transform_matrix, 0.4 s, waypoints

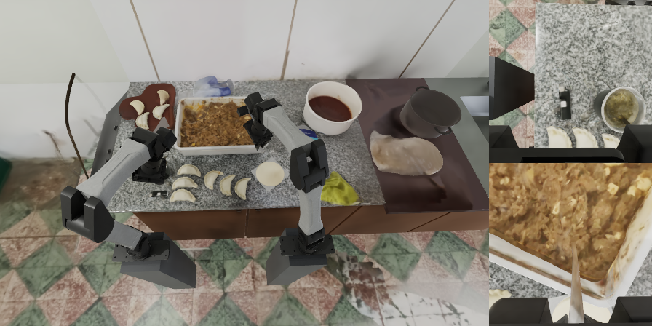R 371 -145 114, 22 10 -97, 43 -90 0, 17. L 226 229 146, 6 38 -92, 100 0 7, 37. Camera -199 -46 992, 49 -3 -87, -4 -100 2
right matrix: 0.874 0.433 0.220 0.371 0.421 -0.901 0.102 -0.145 0.242 0.004 -0.970 0.114; gripper: 0.017
left matrix: -0.026 0.998 0.062 0.226 0.927 0.001 0.376 0.229 0.375 0.067 -0.925 0.146; gripper: 0.037

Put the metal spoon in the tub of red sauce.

right matrix: 0.878 0.430 0.210 0.370 0.420 -0.903 0.093 -0.147 0.230 0.006 -0.973 0.111; gripper: 0.008
left matrix: -0.026 0.998 0.065 0.226 0.927 0.000 0.376 0.229 0.375 0.070 -0.924 0.146; gripper: 0.040
